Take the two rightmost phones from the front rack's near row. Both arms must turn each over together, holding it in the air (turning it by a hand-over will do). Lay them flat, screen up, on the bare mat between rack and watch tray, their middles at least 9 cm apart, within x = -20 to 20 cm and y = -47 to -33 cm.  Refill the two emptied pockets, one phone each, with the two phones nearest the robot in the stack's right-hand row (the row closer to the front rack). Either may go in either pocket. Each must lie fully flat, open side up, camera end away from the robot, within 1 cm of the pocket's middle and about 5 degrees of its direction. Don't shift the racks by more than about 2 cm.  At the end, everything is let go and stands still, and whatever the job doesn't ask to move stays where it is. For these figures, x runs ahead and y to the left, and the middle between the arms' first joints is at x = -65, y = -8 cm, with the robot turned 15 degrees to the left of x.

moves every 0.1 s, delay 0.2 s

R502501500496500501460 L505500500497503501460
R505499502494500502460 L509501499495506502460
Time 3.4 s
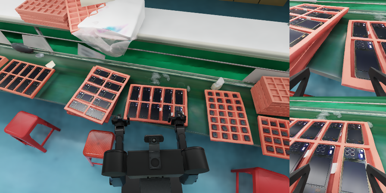C557 R558800403496534594600502503099e574799284 L444801401495535593600501505099e439799280

R508496504490500505460 L517497501493511503460
R514493507487500505480 L522493502491515504460
R518489508488501504500 L523490504492516505470
R518489508488501504500 L523491503492515505485
R516492507487501505500 L523494501490515504500
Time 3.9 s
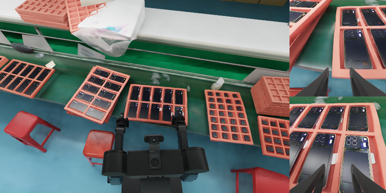C557 R560805403492557582599510503045e576799289 L453803400510552585599504486020e434798285

R517493507486501505500 L523494502490516504500
R518494507486501505500 L522493503491515505500
R518497507486501505500 L522496503490515505500
R518499507485501504500 L523499501489515504500
R517499507485501505500 L520502502488515505500
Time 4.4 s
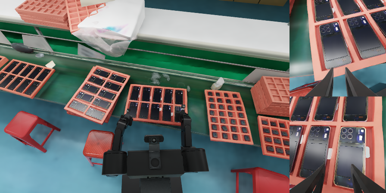C557 R564804403485576564598519500045e579797300 L465802400526567570592505462019e428795296

R517499508485501505500 L519508502488515505500
R518500507484502505500e529483527 L519512503489514505500
R517500507484502505500e562467527 L510526502492508503500
R517501505485499501500 L502533501496503502500e490495503
R516501503490498497500 L496531498496500502500e489496498
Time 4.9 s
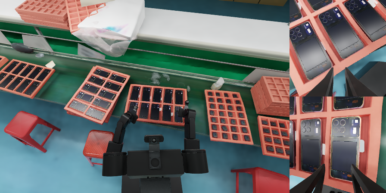C557 R570805405476589539595530491045e587792313 L477803400537580548579501439019e426792309

R506509503495499500500e522482509 L493522496497500503500
R497517500496498501500e514489505 L494514498
R505518499495499499500 L495513496
R507512501497500500500 L495514496
R503506503 L495513496
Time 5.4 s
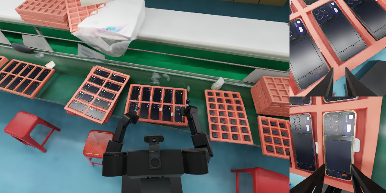C557 R574810405475594525595529488045e606780320 L478810401538580547578500438019e425791311

R501502502e517485506 L495515495498500502500
R500499502e521481507 L495516495
R507497501500499495500 L495516493497500502500
R502495503 L495516492497500502500
R497496502e511488506 L496515493
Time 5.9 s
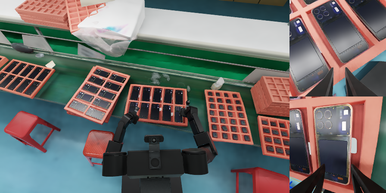C557 R575813405474594523595529487045e610776321 L478812402538580547578500438019e425791311

R498497502e515484506 L496516493498500502500
R504497500 L496516492498500502500
R505497501 L496515492497500502500
L497514492497500502500
Re511488504 L497512494
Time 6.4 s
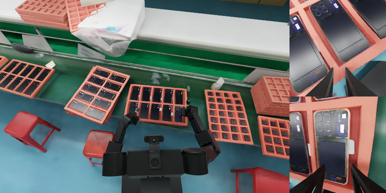C557 R575812406475594523595528488045e614772323 L478814401537580547578500438019e425792310

Re511488504 L497511494
R504500500 L497511494
L497510494
R498501500 L497510494
L497508495
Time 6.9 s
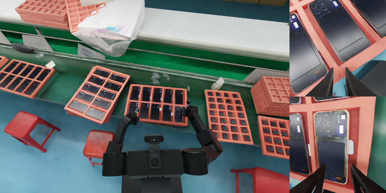C557 R575811406476594524595528488045e616770323 L478815400537580547578500438019e425792309

R498501499 L496505498
L497502500
L498501500
hold
hold
